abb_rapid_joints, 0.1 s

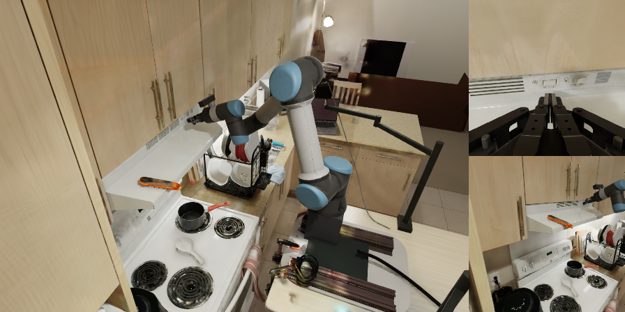R joints -201 -68 117 -204 -78 -6, 697 -74 739, 90 -13 -42, -14 -99 0, 1. Camera 6 1056 1392, 32 -77 -55, -93 -38 0
MoveAbsJ [-201.5,-67.8,117.3,-204.1,-77.8,-5.9], vmax, fine, tool0;
g_MoveTo 1.3;

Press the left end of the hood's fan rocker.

MoveAbsJ [-201.4,-67.4,116.6,-203.5,-77.8,-5.9], vmax, fine, tool0;
g_MoveTo 0.0;
